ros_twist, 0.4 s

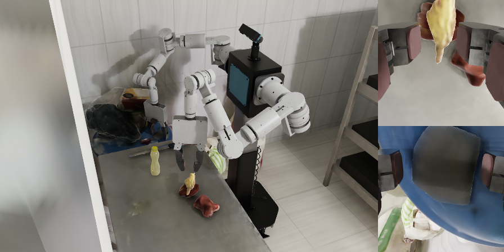R 466 -381 -143, -8 -12 -99, 62 -78 5, 101. L 498 340 160, 3 2 -100, -91 42 -1, 53. Camera 909 1477 1232, -28 -78 -56, -94 34 0

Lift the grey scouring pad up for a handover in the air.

right_twist: {linear: {x: -0.018, y: 0.025, z: -0.003}, angular: {x: -0.03, y: -0.06, z: 0.03}}
right_gripper: {position: 0.101}
left_twist: {linear: {x: 0.000, y: 0.000, z: 0.000}, angular: {x: 0.00, y: 0.00, z: 0.00}}
left_gripper: {position: 0.053}
